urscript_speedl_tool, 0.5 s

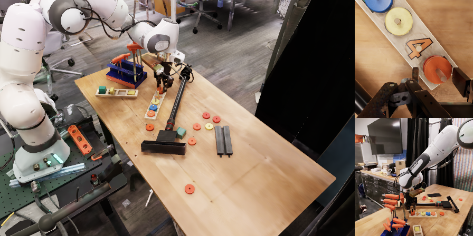R -80 824 983, -16 98 -14, -62 1 79, 44. Camera 862, 0 73 69, 100 0 0

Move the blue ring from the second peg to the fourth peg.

speedl(in_tool([0.057, -0.033, -0.077, 0.02, 0.00, -0.10]), a=5)
rq_move(88)
